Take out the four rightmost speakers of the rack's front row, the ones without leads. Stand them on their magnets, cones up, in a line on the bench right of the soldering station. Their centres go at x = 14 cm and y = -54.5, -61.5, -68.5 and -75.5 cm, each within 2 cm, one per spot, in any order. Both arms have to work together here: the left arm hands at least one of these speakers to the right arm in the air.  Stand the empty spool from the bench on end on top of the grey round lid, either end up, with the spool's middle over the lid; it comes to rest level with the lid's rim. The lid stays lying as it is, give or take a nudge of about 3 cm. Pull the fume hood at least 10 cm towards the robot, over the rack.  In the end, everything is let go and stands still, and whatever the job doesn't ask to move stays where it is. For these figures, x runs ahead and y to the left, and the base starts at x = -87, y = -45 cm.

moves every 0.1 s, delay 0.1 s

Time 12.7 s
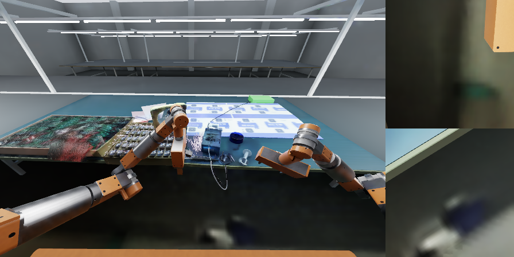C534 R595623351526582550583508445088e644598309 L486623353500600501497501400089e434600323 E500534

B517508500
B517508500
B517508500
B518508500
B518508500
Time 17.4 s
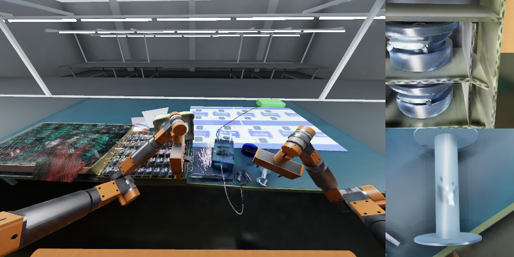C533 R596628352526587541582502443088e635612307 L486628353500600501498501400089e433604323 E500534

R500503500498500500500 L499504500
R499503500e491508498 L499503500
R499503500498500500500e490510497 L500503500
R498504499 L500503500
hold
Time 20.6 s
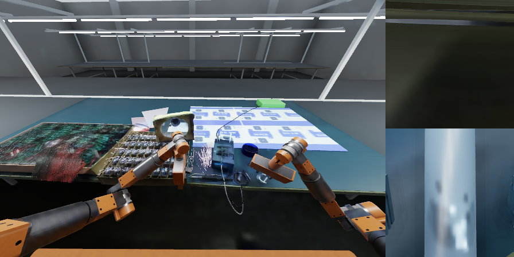C533 R596640357523588543579509440055e635623296 L487650353500600502499502400089e430615317 E500534

R489492500511508512490 L500495498499499500500
R489493499510508513490 L500490499498500500500
R489494499509508513490 L501488500498500499500
R489494500509507514490 L501487500498500500500
R489495499507506516490 L501487499497500500500
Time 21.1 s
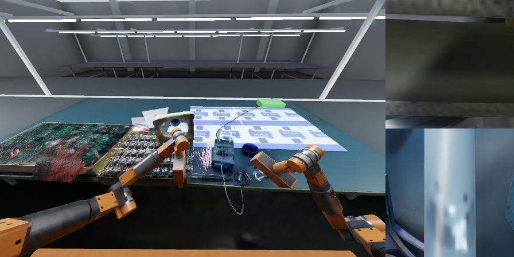C533 R590636357509582557564539434055e634629289 L487645353500600499500499400090e432613318 E500534

R489496499506507516490 L501486499496500500500
R490496499505507517490 L500487500496500500500
R489497499504505517490 L501488500495500500500
R490498499503505517490 L501488500495500500500
R490498499502505518490 L501487500495500499500
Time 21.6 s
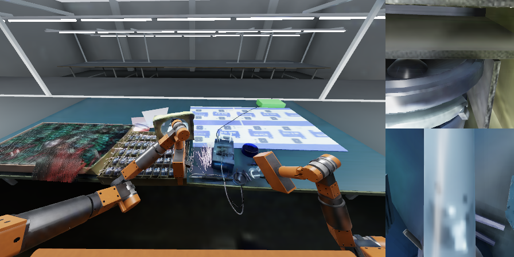C533 R585633357491576565540562433055e632636279 L487639352500600490500490400090e435608320 E500534

R491498499501505518490 L500488500494500499500
R491498499500504518490 L500489500493501500500
R491499499498504518490 L501494504496500500484
R491500499497504518490 L501499507499500500484
R490499499497503518490 L500501508500500500468
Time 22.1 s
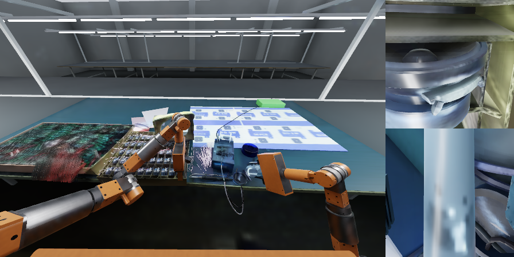C533 R579632357471569566512571431055e628642270 L487635354501598482500482402078e436602323 E500534

R491499499495503518490 L500501508500500500473
R491499499494502518490 L500500507500500500460
R491499500494502518490 L500500505500501500460
R491500500493502517490 L500494504500501500460
R491500499492501517490 L500489503500500500460
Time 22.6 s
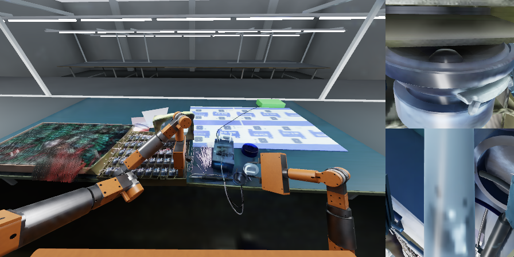C533 R574631357451563560486563423055e621646265 L487635356500598481498481402059e437600324 E500534

R491499499491501516490 L500486503
R492499500490501515490 L500486502
R491499500489501515490 L500485502
R491499500489500515490 L500486501
R495499500494500508490 L500492501
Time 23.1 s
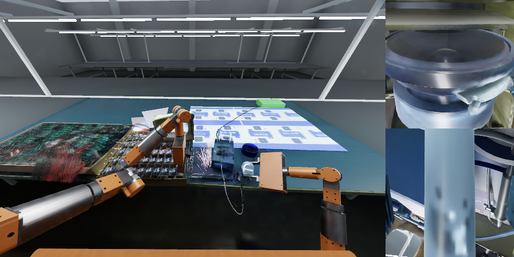C533 R569631356434556550470541414055e616647267 L487628358501598482499482402059e438596326 E500534

R496499500493500507490 L501493500
R494499500490500510490 L501490500500499499490
R495499501492500508490 L501490501
R495499500493499507490 L501492501501500496490
R495499500492499507490 L502492500501500494490
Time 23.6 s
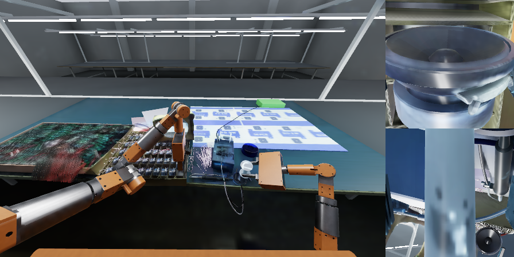C533 R567631356426553542466524409055e613646270 L488623358504598483499483402059e438594326 E500534

R495499500492500507490 L501492500501499494490
R496499500495500505490 L501494500501499496490
R496500500493500506490 L502495501502499492490
R495499500491499508490 L503495501503499489490
R495499500491499508490 L501496500503499489490
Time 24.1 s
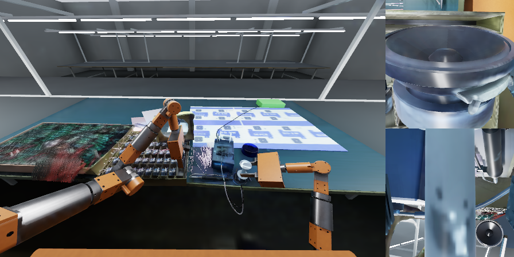C533 R564631356419549534465506407055e610646273 L488619358517598486498486401059e435598326 E500534

R497499501495500505490 L501498500501499493490
L501498500501499492490
L503497500503499488490
L502498500503499489490e495518490
L501498500502499490490
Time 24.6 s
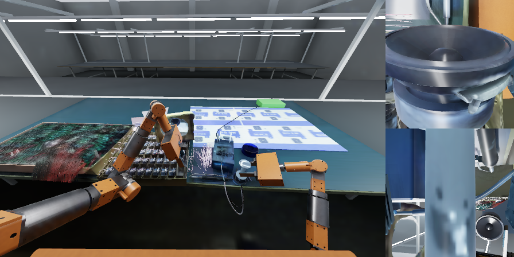C533 R564631356417547531465500406055e609646275 L489618358535593491497491400059e431605323 E500534

L502497500502498489490
L503497500502498488490
L502499500502499492490
L501499500502499493490
L502497500502499490490
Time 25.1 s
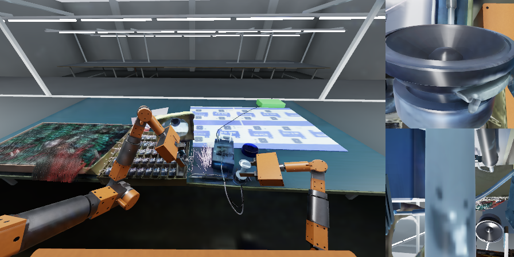C533 R564631356417547531465500406055e609646275 L491616358552586495498496400059e428613318 E500534

L502497500502499489490
L501499500502500493490
L501499500502499492490
L502497500502499490490
L502497500502499489490
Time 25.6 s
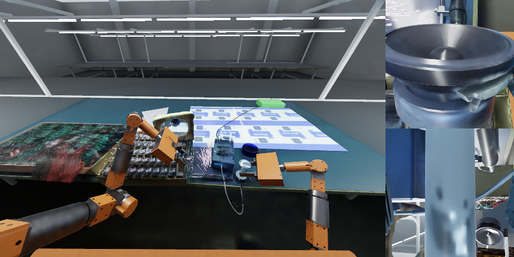C533 R564631356417547531465500406055e609646275 L492615358566575499499500400059e427619314 E500534

L501498500501499493490
hold
hold
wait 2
R499505500500505500490
R498510501500509500490
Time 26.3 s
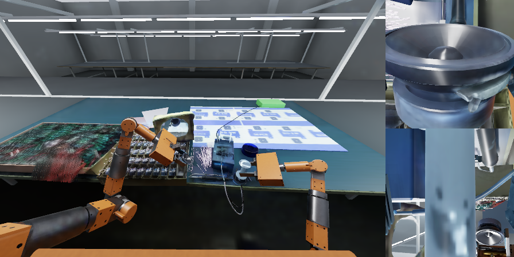C533 R564631357418546534462501408055e608646273 L492615358571571500500500400059e426623311 E500534

R498513499500506500490
R499512499
R500510499
R500508499
R500504500
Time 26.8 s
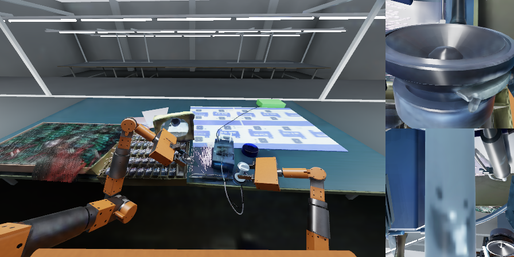C533 R563636356420546539457501410055e606649268 L492615358571571500500500400059e426623311 E500534

hold
R500501500500500499530
R500501500500500499530
R500500500500500500525
R500500500500500500513
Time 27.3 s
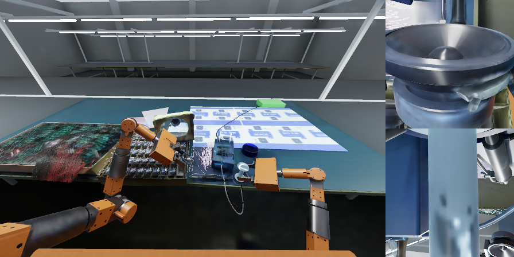C533 R563637356420547539457501410083e606649267 L492615358571571500500500400059e426623311 E500534

R505497498
R509494495
R509495496
R510495496
R511493495
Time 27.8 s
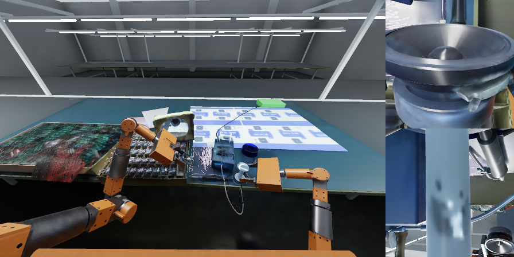C533 R566635354420546538457501410084e608648267 L492615358571571500500500400059e426623311 E500534

R510494496
R508493497
R508490497
R509490497
R507489498
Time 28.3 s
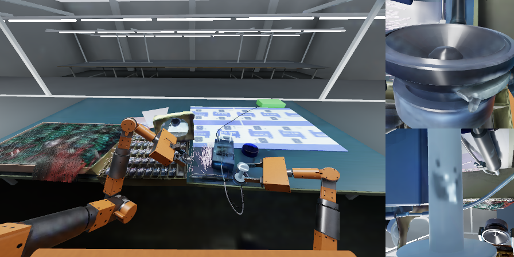C533 R571631352420546538457500410084e611647268 L492615358571571500500500400059e426623311 E500534

R504487499
R503485499
R502490499
R502490500
R502487499
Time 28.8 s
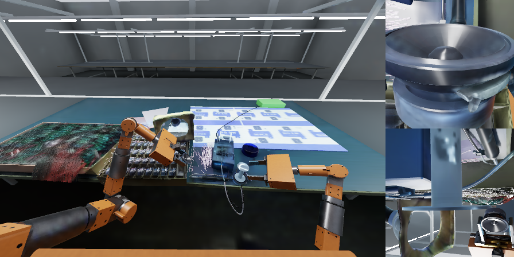C533 R572625351420546538457500410084e613646272 L492615358571571500500500400059e426623311 E500534

R502485500
R501490500
R501490500
R502487499
R502485500
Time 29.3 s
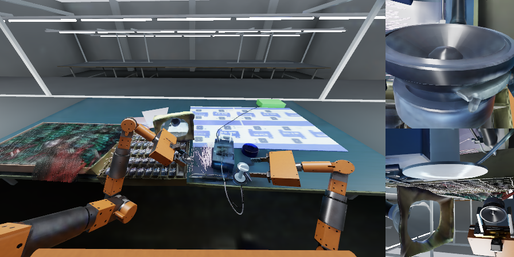C533 R573619351420546538457500410084e614644276 L492615358571571500500500400059e426623311 E500534

R502489500
R501495500
hold
hold
hold
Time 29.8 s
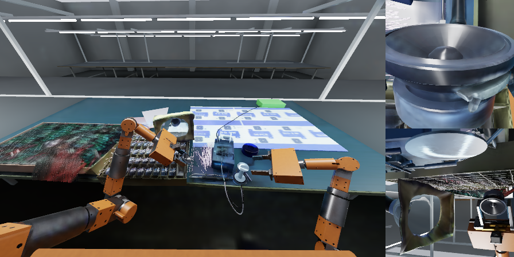C533 R573616351420546538457500410084e615642279 L492615358571571500500500400059e426623311 E500534

R498499501500499500500e499499502
R491498503503496499500e497498505
R483496505507492497500e494497510
R474495507510489496500e492495515
R466493509513485495500e489493518
R460492509516482494500e487491523
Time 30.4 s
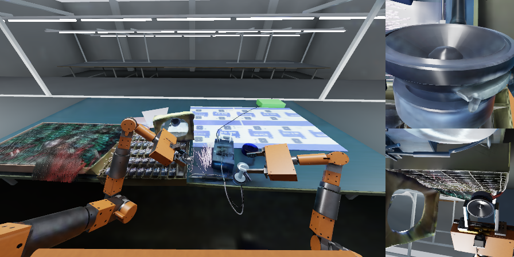C533 R564614354417547531473516405084e612640285 L492615358571571500500500400059e426623311 E500534

R455490510519481493500e485489525
R451490508520479492500e484486527
R449490507521477492500e483484528
R448491505523476491500e482482528
R448492503524476491500e482481528
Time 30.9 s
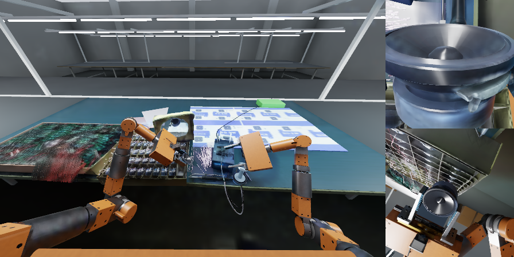C533 R535609358415551514521557420084e603632299 L492615358571571500500500400059e426623311 E500534

R448494502524476491500e483479527
R451496501523476490500e483478526
R455497499522477490500e483477525
R460498499521478491500e485478522
R465500499520480492500e486479519
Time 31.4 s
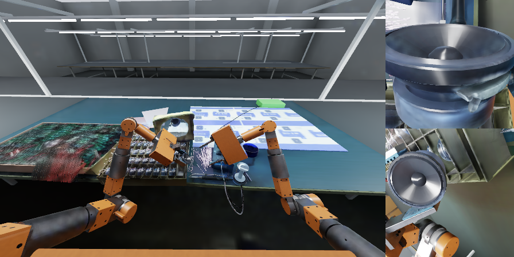C533 R513608358421561503556574461084e596622311 L492615358571571500500500400059e426623311 E500534

R470502499518482492500e488481516
R475503499515484493500e489483514
R481502499512488494500e491486511
R487501500508492496500e494490508
R492500500505495498500e497493505
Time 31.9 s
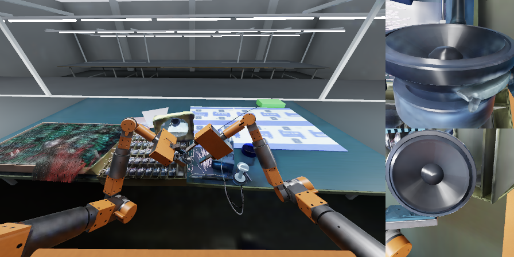C533 R501609358428570500570572497084e591615318 L492615358571571500500500400059e426623311 E500534

R497500500502498499500e499497502
hold
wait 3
R496502499
R492504499
R490506498
